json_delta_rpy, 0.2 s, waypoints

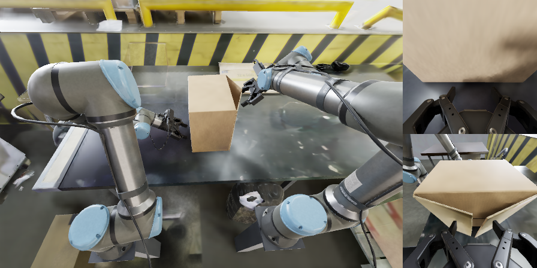R 521 -224 251, 0 70 -71, 100 -1 0, 88. L 520 50 13, 0 -84 -54, -100 -1 1, 88. Camera -110 18 760, 63 -5 -77, -6 -100 2

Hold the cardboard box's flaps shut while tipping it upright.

{"right": {"position": {"x": -0.5, "y": 3.3, "z": -4.2}, "rotation": {"roll": -0.1, "pitch": 0.1, "yaw": 0.1}}, "left": {"position": {"x": 0.1, "y": 4.1, "z": 1.1}, "rotation": {"roll": -0.3, "pitch": -0.2, "yaw": 0.0}}}
